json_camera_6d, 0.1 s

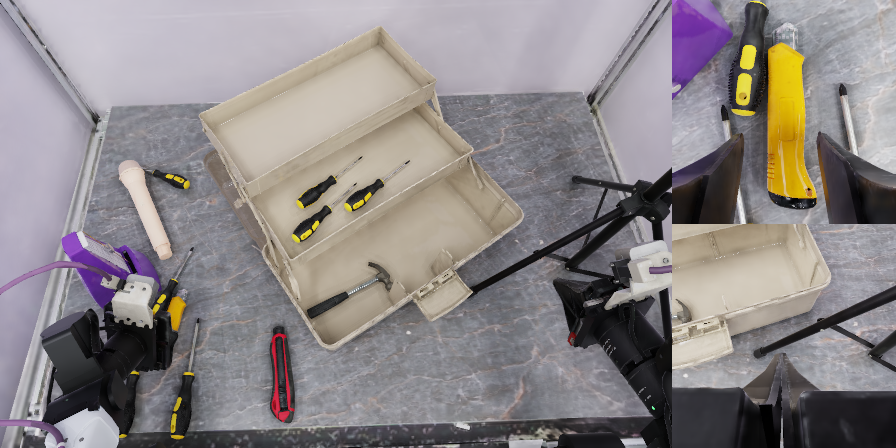R 303 79 623, -25 -67 69, 96 -25 11, 0. L -307 185 808, 13 -35 93, 98 16 -8, 49. Camera 842, -1 -45 -89
{"right": {"position": [0.303, 0.079, 0.623], "rotation": [-0.099, -0.696, -0.711, 0.963, -0.246, 0.107], "gripper": 0.000}, "left": {"position": [-0.307, 0.185, 0.808], "rotation": [0.122, -0.922, -0.368, 0.983, 0.162, -0.081], "gripper": 0.049}}

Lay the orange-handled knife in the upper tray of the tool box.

{"right": {"position": [0.302, 0.079, 0.624], "rotation": [-0.100, -0.696, -0.711, 0.963, -0.247, 0.107], "gripper": 0.000}, "left": {"position": [-0.304, 0.193, 0.825], "rotation": [0.102, -0.930, -0.352, 0.987, 0.137, -0.078], "gripper": 0.050}}
